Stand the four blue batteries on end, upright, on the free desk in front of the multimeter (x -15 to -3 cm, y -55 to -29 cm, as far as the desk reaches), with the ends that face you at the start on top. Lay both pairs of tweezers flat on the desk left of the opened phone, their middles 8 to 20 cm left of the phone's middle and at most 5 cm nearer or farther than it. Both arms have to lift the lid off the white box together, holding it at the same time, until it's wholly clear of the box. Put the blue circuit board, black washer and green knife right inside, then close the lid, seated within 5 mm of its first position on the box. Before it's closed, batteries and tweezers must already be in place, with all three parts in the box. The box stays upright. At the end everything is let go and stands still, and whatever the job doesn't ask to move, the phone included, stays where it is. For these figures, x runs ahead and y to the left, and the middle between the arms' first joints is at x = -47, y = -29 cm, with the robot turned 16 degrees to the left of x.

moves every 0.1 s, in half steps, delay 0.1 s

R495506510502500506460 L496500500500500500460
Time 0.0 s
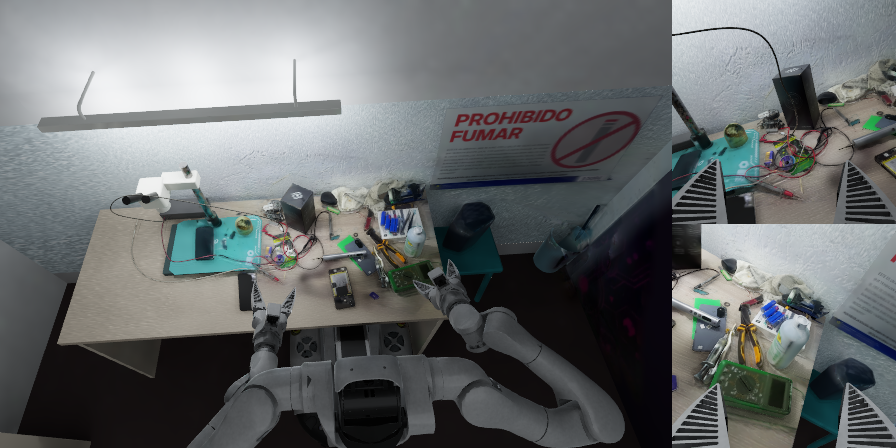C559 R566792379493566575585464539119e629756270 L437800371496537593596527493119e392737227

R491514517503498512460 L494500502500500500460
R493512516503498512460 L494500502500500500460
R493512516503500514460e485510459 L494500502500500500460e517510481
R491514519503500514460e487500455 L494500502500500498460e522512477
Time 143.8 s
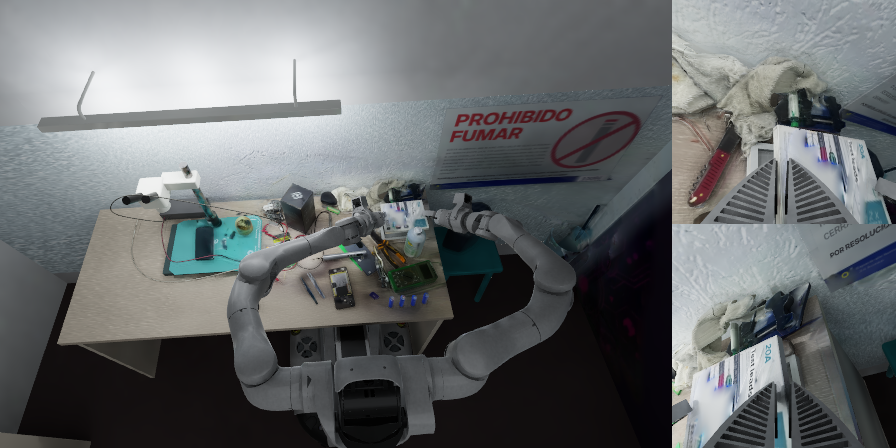C559 R576824457460571558586552496013e623732331 L534824458541567562585448500009e436734357

R516502497 L536500496
R520506497 L540500497
R510504497 L532498498
R510508497 L532502498
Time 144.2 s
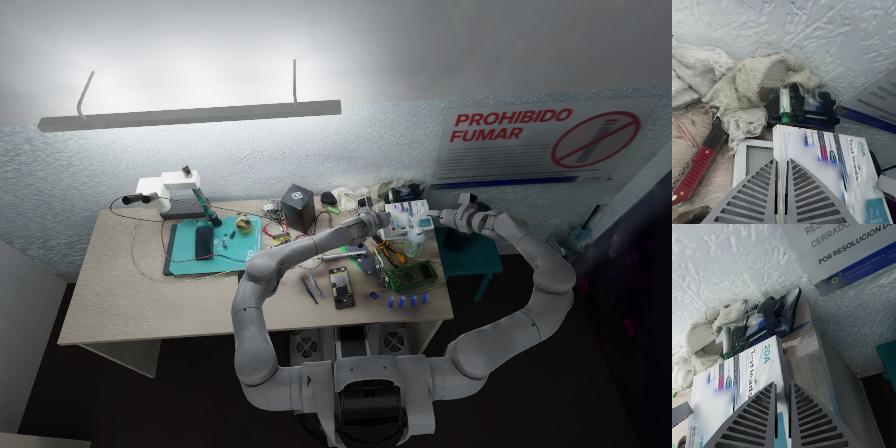C559 R581825458460570559585552496013e623732331 L539825458541567562585448500009e441735357

R512514497 L534508498
R516518495 L536510498
R510514495 L532508498
R506518494 L528512496
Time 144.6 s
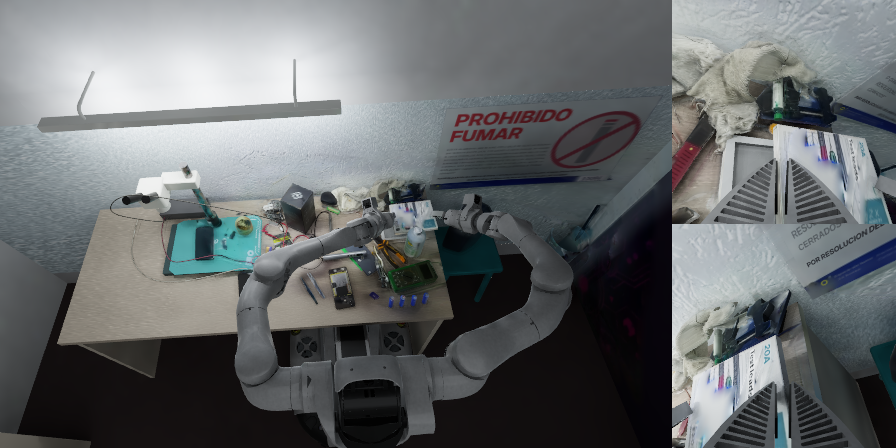C559 R585827458460570559585552497013e623733332 L543827459541567562585448500009e445736357

R506522494 L528518496
R506526494 L528520496
R500516496 L522510498
R496516498 L518512497
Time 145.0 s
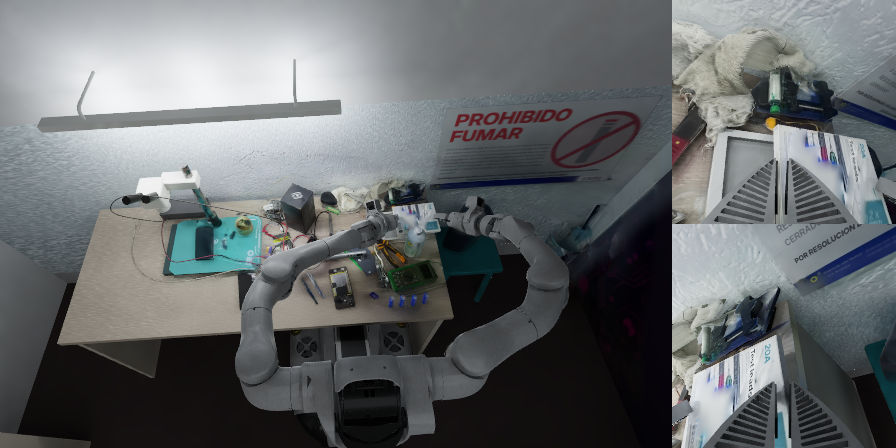C559 R588831458460571558585552496013e622735333 L546831459541567562585448500009e450738357

R494518498 L516514497
R494522498 L517518493
R492514497 L514510495e508516497
R490510497 L512508495e504516496
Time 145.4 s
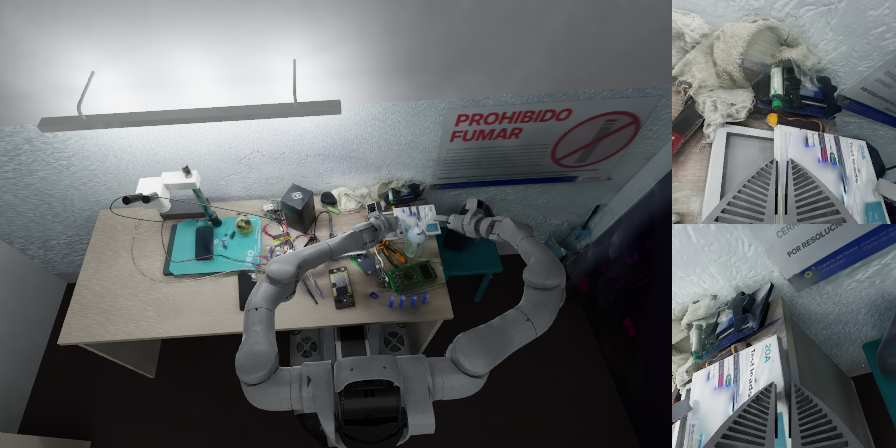C559 R589834458460571558585552496013e621736334 L547834459541566562585448500008e452739357

R490510497 L511512491
R490508499 L511510491
R490506499 L512504495
R490502499500500502514 L512500495498502500510
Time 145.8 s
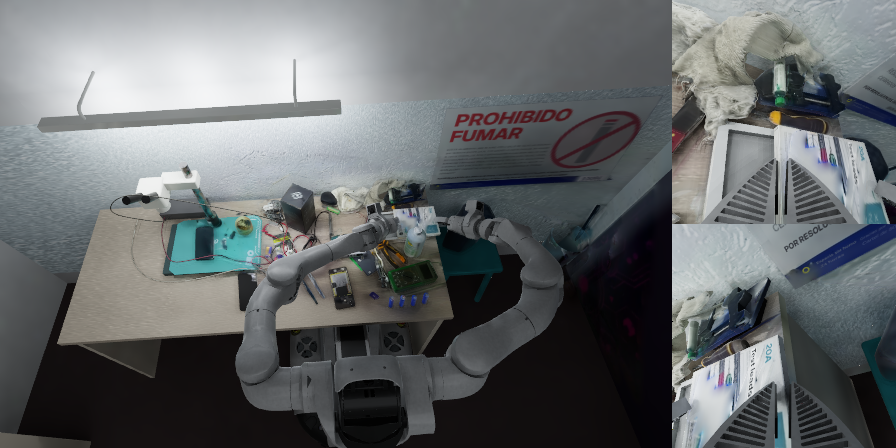C559 R589836458460571558586552496013e620737334 L547836459541566563585447500008e453741356

R490498499500500502506 L513498493498502500510
R492498499 L508498495500502500506
R494500498 L504498496
R494500498 L504498496
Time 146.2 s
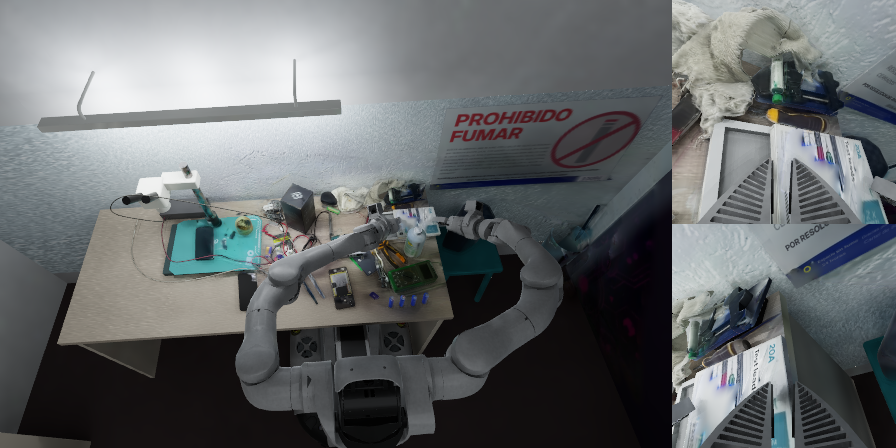C559 R589837458459571558585552496020e620737334 L548836459541567562585448500017e453741356

R496498500 L504498498
R496498500 L504498498
R500498500 L500498498
R504498500 L494498498
R506498498 L490496497
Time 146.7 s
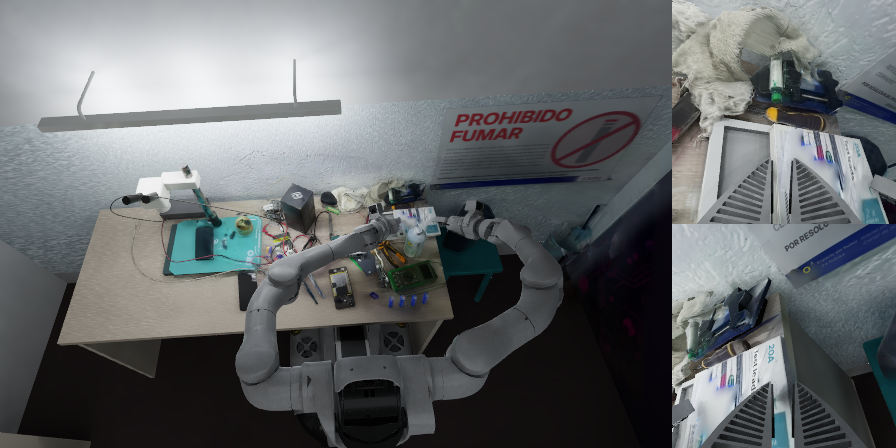C559 R589836458459570558585553497019e620737334 L548836458542567562585448499018e453741356

R508500499 L488496499
R510494499 L486490503
R512490499 L486484505
R510478501 L490474505
